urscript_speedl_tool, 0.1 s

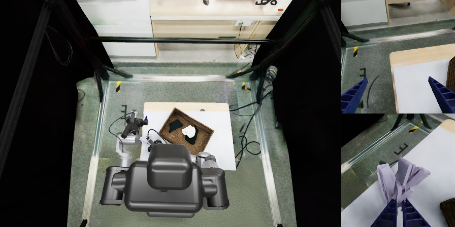R -181 1354 199, -54 67 51, 71 3 71, 10. L -254 1197 376, 12 60 79, 99 1 -15, 103. Camera 1432, -1 95 31, 100 1 0

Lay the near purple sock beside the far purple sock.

speedl(in_tool([-0.002, 0.006, 0.039, 0.04, 0.04, -0.05]), a=5) # right
rq_move(255) # right
speedl(in_tool([0.000, 0.000, 0.000, 0.00, 0.00, 0.00]), a=5) # left
rq_move(0) # left
